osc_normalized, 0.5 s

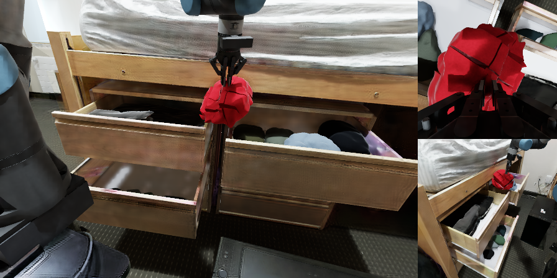R 583 -186 -302, 17 4 -99, -54 84 -6, 10. Camera -135 -374 -128, 83 28 -49, 34 -94 4

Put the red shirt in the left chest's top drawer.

[0.033, 0.446, -0.062, 0.097, 0.014, -0.543, 1.00]
